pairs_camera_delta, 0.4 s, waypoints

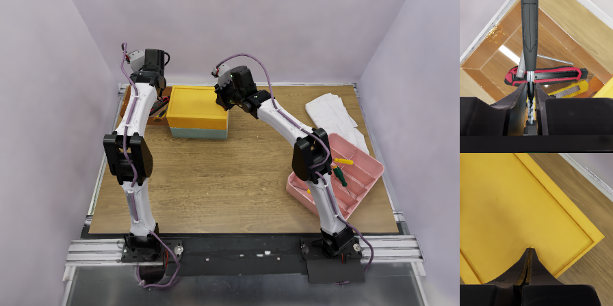R -47 -206 1037, -66 -26 70, 66 -66 37, 0. L -316 -227 1003, -54 -20 82, 76 -54 37, 8. Camera 961, 0 -50 -87

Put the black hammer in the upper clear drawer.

R: position x=+3 y=+5 z=+6 rotation rx=-1.1 ry=+0.9 rz=-0.5 | L: position x=-4 y=-11 z=+4 rotation rx=+3.4 ry=-1.2 rz=-1.3 grip=-8
